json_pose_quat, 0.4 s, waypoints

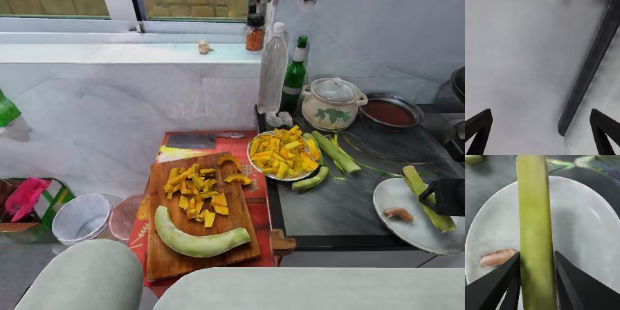R 346 -371 84, 52 -3 -85, -5 -100 0, 28. L 61 380 -385, 0 0 -100, 25 -97 0, 89. Base. Camera 64 61 508, 70 0 -71, 0 -100 0
{"right": {"position": [0.346, -0.371, 0.084], "rotation": [0.006, 0.962, -0.025, 0.272], "gripper": 0.028}, "left": {"position": [0.061, 0.380, -0.385], "rotation": [0.001, -0.992, -0.129, 0.000], "gripper": 0.089}, "base": [0.000, 0.000, 0.000]}

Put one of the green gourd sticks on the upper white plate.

{"right": {"position": [0.338, -0.372, 0.078], "rotation": [0.008, 0.961, -0.034, 0.273], "gripper": 0.017}}
